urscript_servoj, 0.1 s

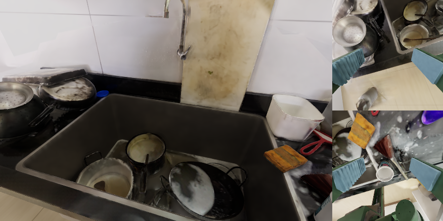R joints 74 53 -51 -100 140 95 70, 361 -426 531, -5 -7 -100, -54 -84 8, 82. L joints -23 34 -47 -125 -108 124 -33, 419 466 553, 55 0 -83, -52 -78 -34, 86. Torso joints 539. Base. Camera 136 -2 760, 83 -1 -56, 0 -100 1
servoj([1.2900, 0.9256, -0.8843, -1.7504, 2.4425, 1.6607, 1.2187]) # right
rq_move(11) # right
servoj([-0.3928, 0.5865, -0.8182, -2.1772, -1.8896, 2.1602, -0.5723]) # left
rq_move(1) # left
set_torso([0.539])
set_base([0.000, 0.000, 0.0000])

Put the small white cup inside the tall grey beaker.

servoj([1.2242, 0.9196, -0.7238, -1.9125, 2.4323, 1.5902, 1.2766]) # right
rq_move(13) # right
set_base([0.000, 0.000, -0.0005])
